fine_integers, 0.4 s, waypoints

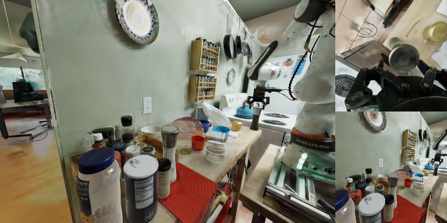R 276 -390 166, -1 0 -100, 81 58 0, 87. Camera 51 766 333, 73 -65 -21, -66 -75 2
27610,-39025,16635,-14291,-27881,10,8700

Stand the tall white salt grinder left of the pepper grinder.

27498,-37786,22765,-14203,-28003,-44,8700
